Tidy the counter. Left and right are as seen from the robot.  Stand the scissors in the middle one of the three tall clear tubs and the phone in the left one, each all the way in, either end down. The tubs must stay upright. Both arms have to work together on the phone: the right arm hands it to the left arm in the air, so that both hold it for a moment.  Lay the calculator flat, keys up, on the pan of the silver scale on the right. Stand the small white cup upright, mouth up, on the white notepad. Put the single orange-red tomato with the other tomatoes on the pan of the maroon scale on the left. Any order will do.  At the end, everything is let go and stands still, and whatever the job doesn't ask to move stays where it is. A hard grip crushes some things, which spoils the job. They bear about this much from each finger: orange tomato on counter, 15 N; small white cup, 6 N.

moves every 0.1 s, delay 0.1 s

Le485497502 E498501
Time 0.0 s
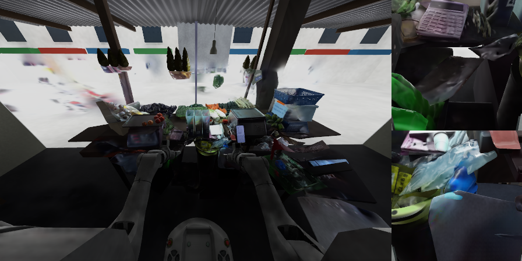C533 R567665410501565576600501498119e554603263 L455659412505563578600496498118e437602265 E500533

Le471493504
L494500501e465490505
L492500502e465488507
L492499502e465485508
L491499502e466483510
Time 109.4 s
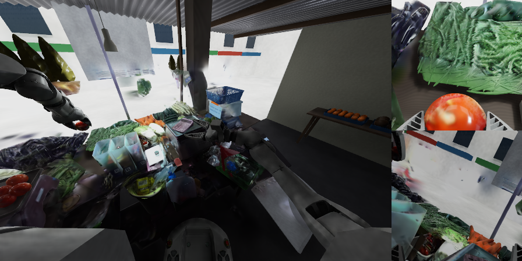C533 R488589393412509546539460583104e583597271 L332586391462578549579499562057e388488275 E500533

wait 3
B495501505
B491503510
B487506515
B483508517
B482510518
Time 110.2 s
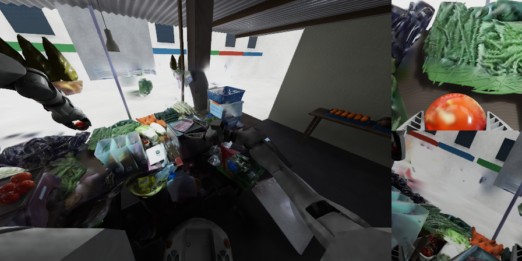C533 R487589392411509545538460583104e583597271 L330586389462578549578500562057e387488274 E500533

B481511518
B481511518
B481511518
B481511518
B481511518
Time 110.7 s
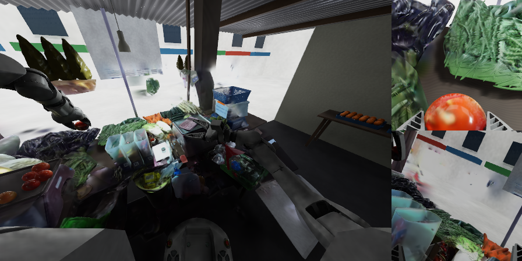C534 R482587389411509545538460583104e579596269 L325584385461578549578500563057e384486271 E500533

B481511518
B481511518
B481511518
B481511517
B481511518
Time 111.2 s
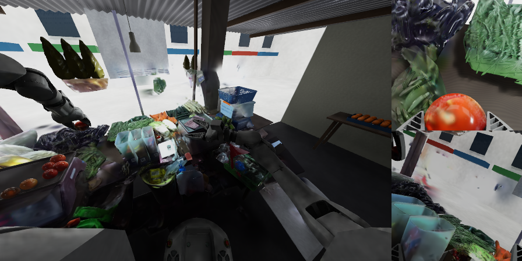C534 R485591390411509545538460583104e581600269 L328589388462578549578500562057e385491273 E500533

B481511517
B481511518
B481511518
B481511518
B481511518
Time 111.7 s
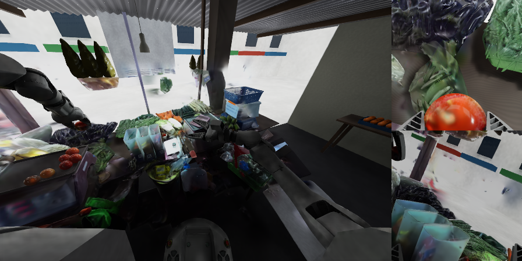C534 R485586393411509545538460583104e581595272 L328584390462578549579500562057e385485275 E500533

B481511518
B481512518
B481512518
B481512518
B480511518
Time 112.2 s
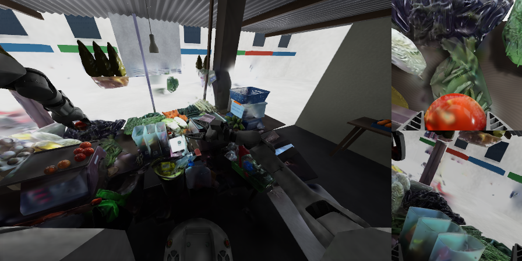C534 R489593393411509546539460583104e584602272 L332590391462578549579500562057e389492276 E500533

B480511518
B481511518
B481511518
B481512518
B481512517
